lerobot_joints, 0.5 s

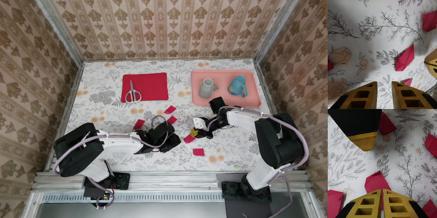R joints 20 102 51 -30 -48 -77, 236 -73 42, -19 73 -66, 97 25 -1, 0. L joints -58 88 34 4 5 -83, 190 4 31, 28 -57 -78, 34 -69 63, 14. Camera -93 20 851, 49 6 -87, 8 -100 -2
{"right_j1.pos": 20.4, "right_j2.pos": 102.1, "right_j3.pos": 51.4, "right_j4.pos": -29.8, "right_j5.pos": -48.4, "right_j6.pos": -77.3, "right_grip.pos": 0, "left_j1.pos": -58.3, "left_j2.pos": 88.4, "left_j3.pos": 34.0, "left_j4.pos": 3.8, "left_j5.pos": 4.6, "left_j6.pos": -82.7, "left_grip.pos": 15}

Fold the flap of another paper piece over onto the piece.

{"right_j1.pos": 20.3, "right_j2.pos": 104.1, "right_j3.pos": 50.8, "right_j4.pos": -28.3, "right_j5.pos": -48.4, "right_j6.pos": -78.9, "right_grip.pos": 0, "left_j1.pos": -57.2, "left_j2.pos": 92.4, "left_j3.pos": 35.6, "left_j4.pos": 7.5, "left_j5.pos": 6.6, "left_j6.pos": -81.1, "left_grip.pos": 16}
